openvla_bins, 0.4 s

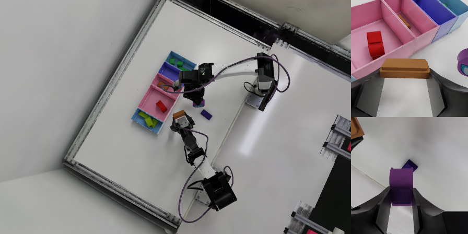R 113 -87 1220, -19 51 84, 10 -84 53, 31. L 21 -4 1220, -36 -88 32, 91 -41 -9, 63. Camera 1336, 0 -12 -99

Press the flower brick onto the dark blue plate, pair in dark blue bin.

149 140 131 161 132 170 56 113 139 118 129 128 128 149
